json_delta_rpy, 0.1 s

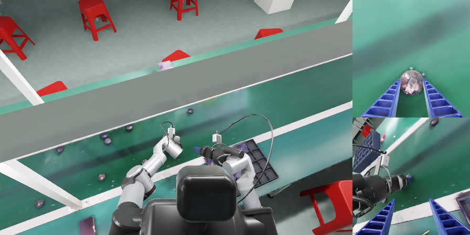R 446 -84 185, 63 50 -60, 10 -81 -58, 63. L 552 73 13, 50 -3 -87, -6 -100 0, 42. Camera -83 49 1292, 56 0 -83, -1 -100 0

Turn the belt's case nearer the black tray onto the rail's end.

{"right": {"position": {"x": 0.8, "y": 9.1, "z": 5.5}, "rotation": {"roll": 1.7, "pitch": 0.8, "yaw": -0.2}, "grip": 0.60}, "left": {"position": {"x": -0.5, "y": 0.3, "z": 7.1}, "rotation": {"roll": 0.2, "pitch": 0.0, "yaw": 0.0}, "grip": 0.29}}
